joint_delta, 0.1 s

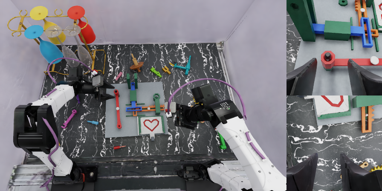R joints 17 74 64 -66 -30 -63, 217 -179 164, 6 52 -85, 99 -10 0, 38. L joints -2 115 71 -23 74 63, 392 139 93, 8 -96 -26, -99 -9 5, 52. Camera 73 -3 839, 37 -2 -93, -2 -100 1

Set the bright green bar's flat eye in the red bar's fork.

R500500500500500500501 L503484510499505502501
